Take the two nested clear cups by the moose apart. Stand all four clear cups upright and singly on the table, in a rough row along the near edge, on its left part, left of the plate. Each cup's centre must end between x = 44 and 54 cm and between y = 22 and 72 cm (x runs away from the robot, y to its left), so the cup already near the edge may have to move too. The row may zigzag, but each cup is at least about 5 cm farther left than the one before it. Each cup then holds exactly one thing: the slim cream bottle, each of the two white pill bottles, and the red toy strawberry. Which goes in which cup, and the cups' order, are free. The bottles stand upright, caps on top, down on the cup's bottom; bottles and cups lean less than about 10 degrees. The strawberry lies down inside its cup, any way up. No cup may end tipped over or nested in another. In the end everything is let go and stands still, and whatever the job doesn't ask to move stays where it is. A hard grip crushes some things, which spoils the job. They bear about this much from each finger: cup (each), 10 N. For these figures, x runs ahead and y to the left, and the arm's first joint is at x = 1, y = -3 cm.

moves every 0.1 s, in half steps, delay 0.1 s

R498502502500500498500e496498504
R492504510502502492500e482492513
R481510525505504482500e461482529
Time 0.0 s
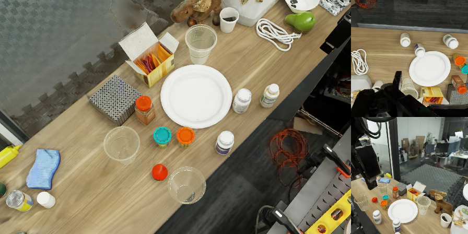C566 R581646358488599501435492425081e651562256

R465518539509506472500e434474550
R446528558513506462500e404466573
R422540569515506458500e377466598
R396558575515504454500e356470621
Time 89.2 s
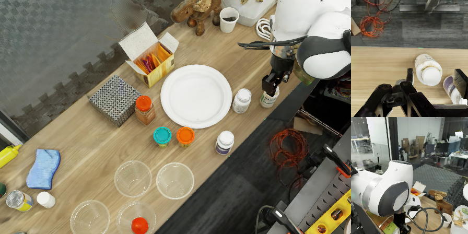C566 R575723373511599488431499428053e640579329

R490514506506506502500
R490512508506506502500
R492510506506504502500
R490510506506504502500
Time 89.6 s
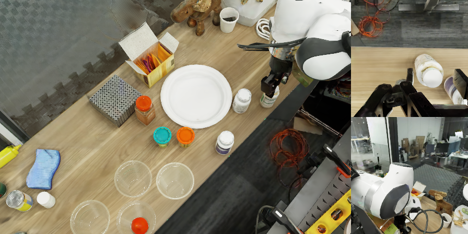C566 R575725373510599488431498428053e640581331

R490508504506504500500
R490508504506504500500
R490506504506504500500
R492506504506506500500
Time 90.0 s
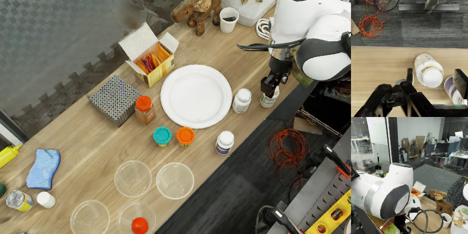C566 R574725373510599488431498428053e640581331

R494504504504504500500
R498502502
hold
hold
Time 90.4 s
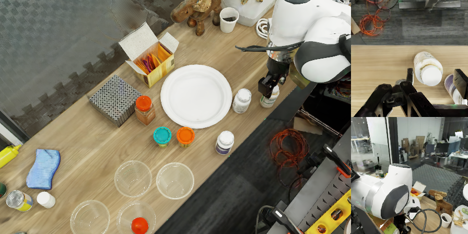C566 R573726373510599489429499429053e639581331

R502498502
R502498502
hold
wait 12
R502500498500500500460
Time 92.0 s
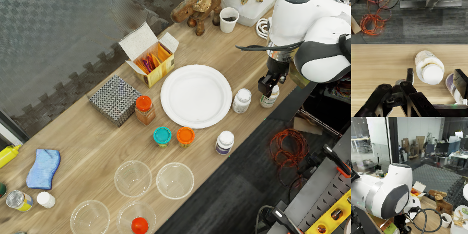C566 R573726374510599490429500429053e638581331

R502500498500500500460
R502500498500500500460
R502500498500500500460
R502500498500500500467
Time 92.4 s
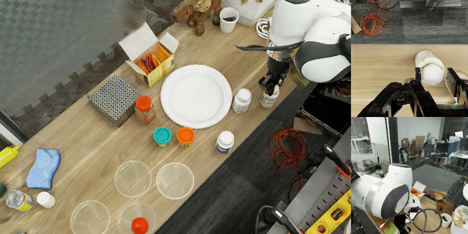C566 R573726374510599490429500429030e638581331

R502500498500500500474
R502500498500500500474
R502500498500500500474
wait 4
R498466500
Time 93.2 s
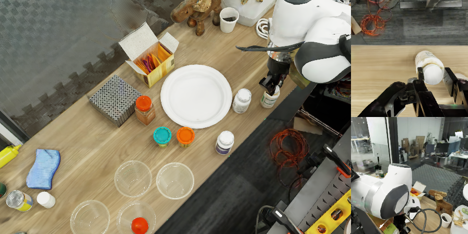C566 R574726374510599490429500429027e638581331

R498432500
R498388498
R504356496
R510338492
R512336490
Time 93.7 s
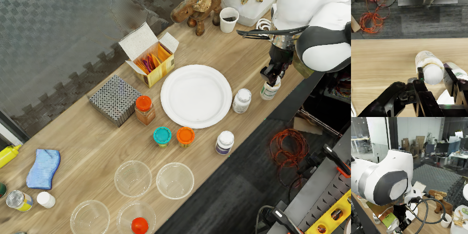C566 R571711375508599490428499431027e639574322

R481376461500496494490
R448416436498496494490
R415458413498496496490
R395478405
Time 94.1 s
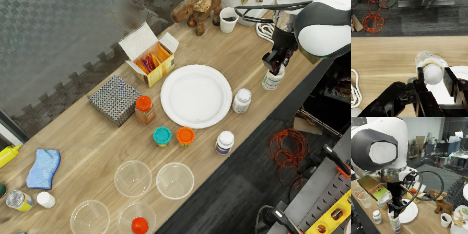C566 R566694370509599491429500430027e634564307

R387486408
R377488410
R371488412
R369486414
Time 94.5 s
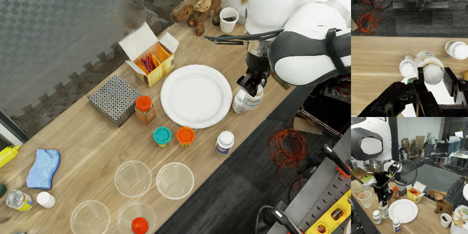C566 R553693356511599491430501428027e628562305

R365484418496504504490
R361484418494504504490
R359486416492504504490
R361488414492504504490
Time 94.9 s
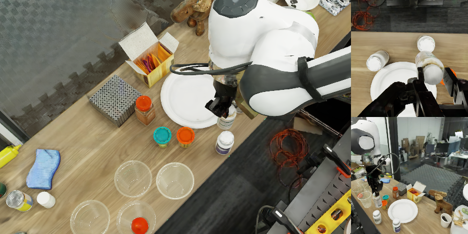C566 R532693340511599494430503428027e619564306

R365492414492502502490
R367496414490502500490
R367498414490502498490
R365500414490504498490
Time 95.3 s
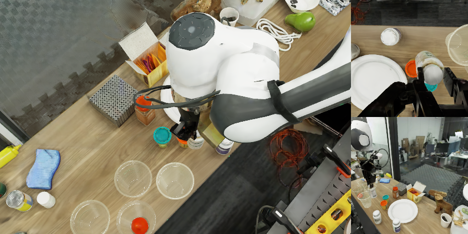C566 R514692326509599494431502428027e610567311

R363502414490504498490
R363504414490504496490
R363506414490504496490
R363508414490504496490
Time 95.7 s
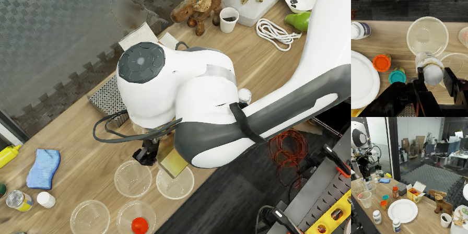C566 R495691312508600494431501428027e598574315

R365510414490504494490
R365514414492504494490
R363518416492504494490
R363522416492504494490
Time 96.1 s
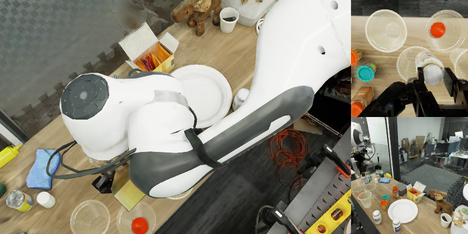C566 R479691300507600493431500428027e586581315

R367526418492504492490
R371530422492504492490
R406530449494504492490
R441530476494506492490
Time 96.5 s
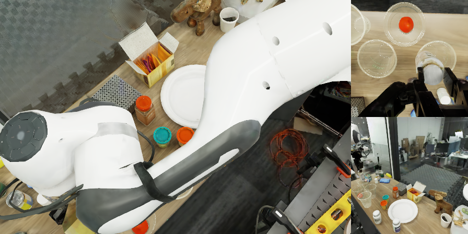C566 R458691284506600493431499427027e570593309

R468526499494506492490
R482520511494506492490
R490516512496504492490
R494516508496504492490
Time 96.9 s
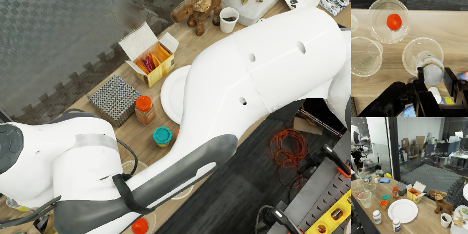C566 R453693281507599492430499428027e564598307

R498516502496502492490
R498518502496502492490
R500518502496502492490
R498516502496502494490
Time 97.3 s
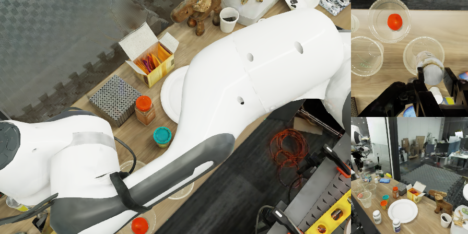C566 R453693282508599491430499429027e563599307

R496510502
R496504500
hold
R500494500
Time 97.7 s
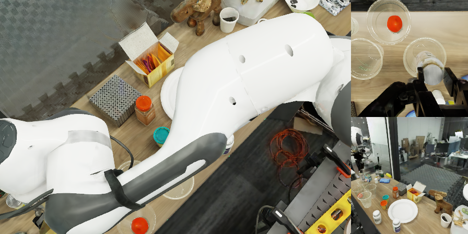C566 R452695282510599490429500430027e562602307

R502494500
R502496500
R504496500
R504496500
R504498500
R504498502
R504498502
R504498502
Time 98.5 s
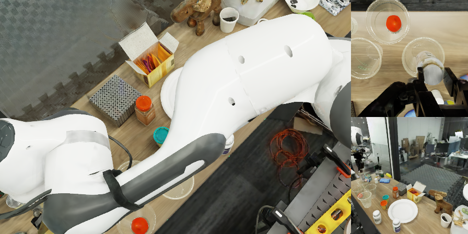C566 R452695282510599489429500429027e562602307

R504498502
R504498502
R504498502
R504498502
R504500502
R504500502
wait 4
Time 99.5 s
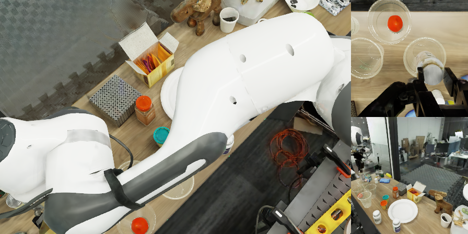C566 R452695282510599490429500429027e562602307

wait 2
R494526496
R492552494
R490576496
R486594496
R484604497
